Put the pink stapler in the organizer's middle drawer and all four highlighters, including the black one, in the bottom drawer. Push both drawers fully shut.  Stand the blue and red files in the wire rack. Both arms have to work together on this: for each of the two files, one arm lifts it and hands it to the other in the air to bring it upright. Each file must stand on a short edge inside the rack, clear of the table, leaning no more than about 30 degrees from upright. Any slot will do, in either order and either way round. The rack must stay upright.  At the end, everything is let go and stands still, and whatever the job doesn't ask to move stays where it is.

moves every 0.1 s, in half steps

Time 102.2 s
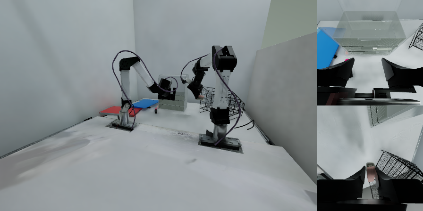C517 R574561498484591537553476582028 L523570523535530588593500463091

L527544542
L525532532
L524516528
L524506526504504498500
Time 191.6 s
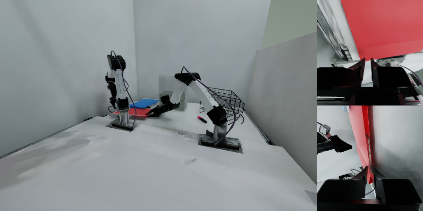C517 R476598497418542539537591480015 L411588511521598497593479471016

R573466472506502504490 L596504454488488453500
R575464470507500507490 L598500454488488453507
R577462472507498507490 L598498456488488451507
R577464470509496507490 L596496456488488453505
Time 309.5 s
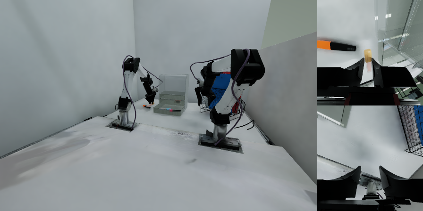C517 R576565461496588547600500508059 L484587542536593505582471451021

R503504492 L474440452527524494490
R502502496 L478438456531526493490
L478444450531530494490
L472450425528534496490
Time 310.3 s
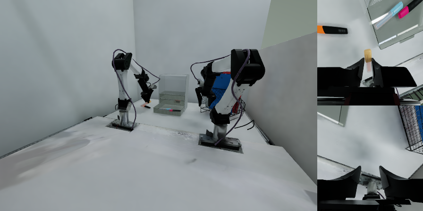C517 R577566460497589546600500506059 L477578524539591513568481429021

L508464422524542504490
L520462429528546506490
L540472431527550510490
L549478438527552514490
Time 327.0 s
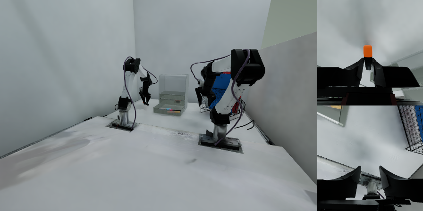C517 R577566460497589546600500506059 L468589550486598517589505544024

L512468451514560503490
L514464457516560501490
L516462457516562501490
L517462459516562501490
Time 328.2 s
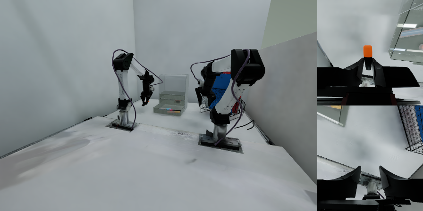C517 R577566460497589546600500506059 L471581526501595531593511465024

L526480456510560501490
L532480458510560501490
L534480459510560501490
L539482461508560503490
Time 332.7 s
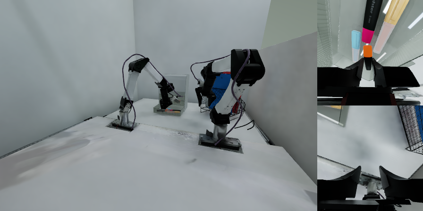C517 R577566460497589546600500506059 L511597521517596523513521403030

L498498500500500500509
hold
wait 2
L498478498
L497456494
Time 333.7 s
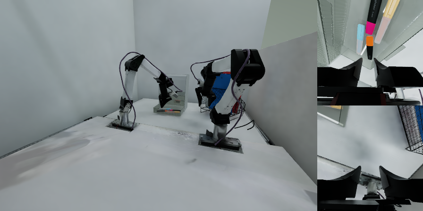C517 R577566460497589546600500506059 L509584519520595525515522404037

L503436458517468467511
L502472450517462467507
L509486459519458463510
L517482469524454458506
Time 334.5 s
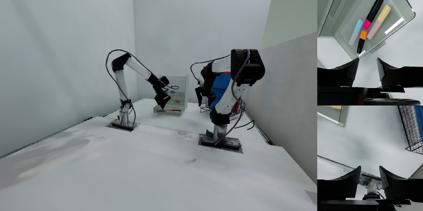C517 R577566460497589546600500506059 L507582504535581547548527416061

L529488488529450446510
L529488492529448444506
L529490494529448442511
L529490494529448440507
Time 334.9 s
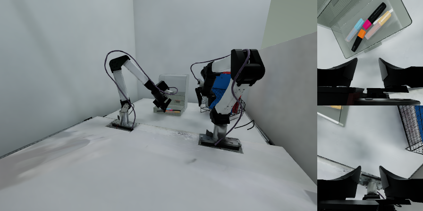C517 R577566460497589546600500506059 L508585499539569561565526429072

L528490496529448438510
L526496496527448438506
L522504496527448440510
L519504494527448440507
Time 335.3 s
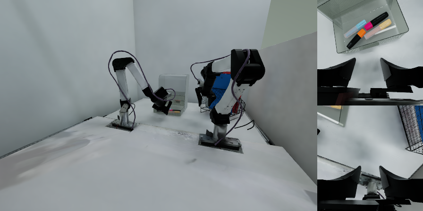C517 R577566460497589546600500506059 L510589496540556573579519442081

L527500516527452444507
L531496539527458446500
L538488569522468456500
L541482586519476463500
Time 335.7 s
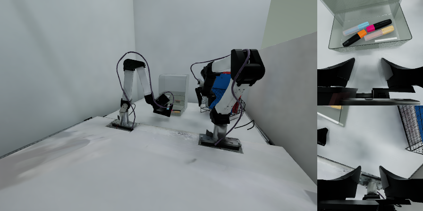C517 R577566460497589546600500506059 L513595499536542584590510457088

L546470596516484471500
L552468597514492477500
L557468569511500483500
L562464573509500483500
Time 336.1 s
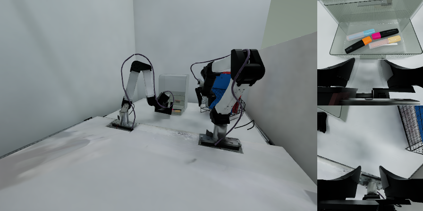C517 R577566460497589546600500506059 L515595510532537587593507463088

L564466578509500485500
L559468567509500485500
L558468571509500485500
L555468565509502485500
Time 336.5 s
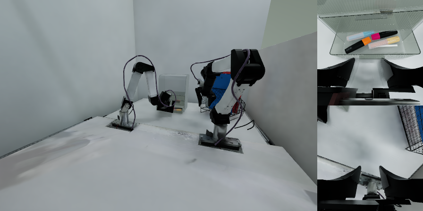C517 R577566460497589546600500506059 L520595521533536588593507463088

L555470565509502485500
L548470552507502485500
L543470544507502487500
L541470540507500487500
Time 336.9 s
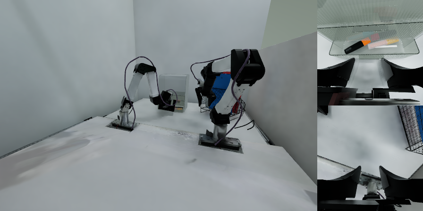C517 R577566460497589546600500506059 L523594527534535587592506462088

L541470540507500487500
L537472537507498487500
L533474533507498489500
L532474531507498489500
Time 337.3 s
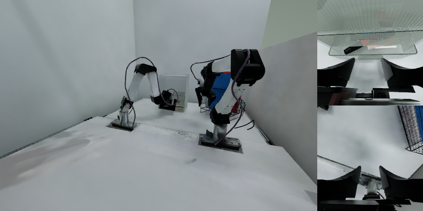C517 R577566460497589546600500506059 L525594531534534587592506462088

L531474533507498489500
L529476533505498488500
L530476531505498488500
L526476524505498488500
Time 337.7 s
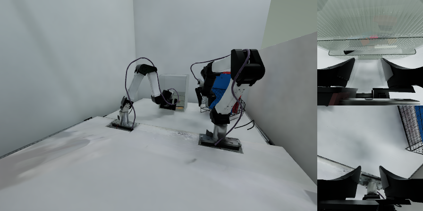C517 R577566460497589546600500506059 L526594533535534587592505462088

L524478520507498491500
L521478516507498491500
L521478516507498491500
L521478514505498490500
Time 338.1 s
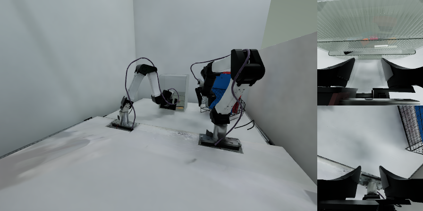C517 R577566460497589546600500506059 L527594534535534587592505462088

L521478514505498490500
L519478514505498490500
L513482509505498492500
L505488506502498494500
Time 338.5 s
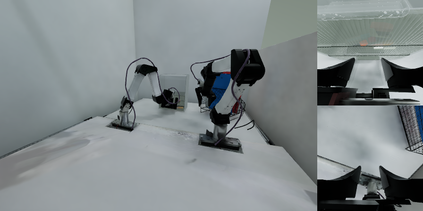C517 R577566460497589546600500506059 L529592535536532588592503462088

L502494504
L500496502
L500496504
L497490492
L492484479
L482474456
L473464440
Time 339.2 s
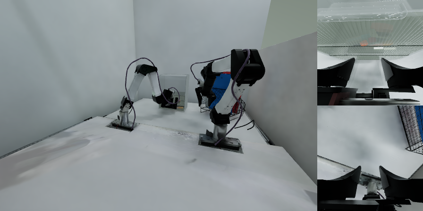C517 R577566460497589546600500506059 L528590534535530589593503462088

L466460431
L473470444
L468488453
L462508455495498510500
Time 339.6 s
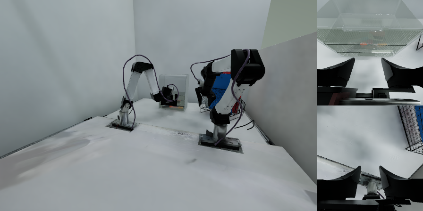C517 R577566460497589546600500506059 L528583528537526589593498462088

L460514453493498513500
L466508453495500512500
L469504459495500510500
L467508463495500510500
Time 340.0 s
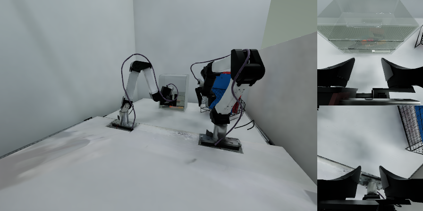C517 R577566460497589546600500506059 L526581524537526589593498463088

L465512463493500511500
L467512463493500511500
L469512465495500512500
L470516469495500512500
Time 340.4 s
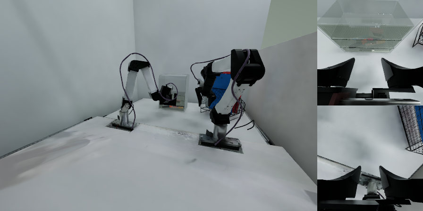C517 R577566460497589546600500506059 L525580522537526589593498463088

L470522475495500514500
L470522479495500514500
L472520480495500512500
L474520480495500512500
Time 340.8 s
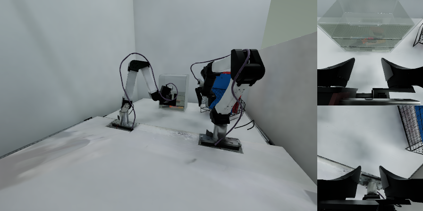C517 R577566460497589546600500506059 L525580521536526590593499463088

L474520480495500512500
L477516482495500510500
L485512489497500508500
L492508495
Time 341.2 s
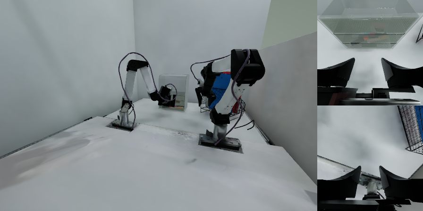C517 R577566460497589546600500506059 L522582519535529589593502463088

L496506500
hold
hold
hold
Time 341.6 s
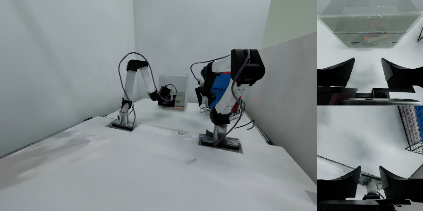C517 R577566460497589546600500506059 L522582519535530589593502463088

hold
hold
hold
hold
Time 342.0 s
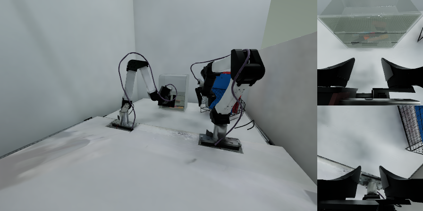C517 R577566460497589546600500506059 L522582519535530589593502463088

hold
hold
hold
hold
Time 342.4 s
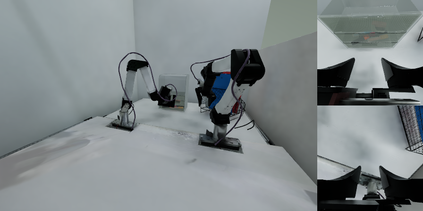C517 R577566460497589546600500506059 L522582519535530589593502463088

hold
hold
hold
hold
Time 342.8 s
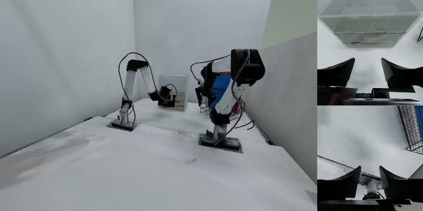C517 R577566460497589546600500506059 L522582519535530589593502463088

done
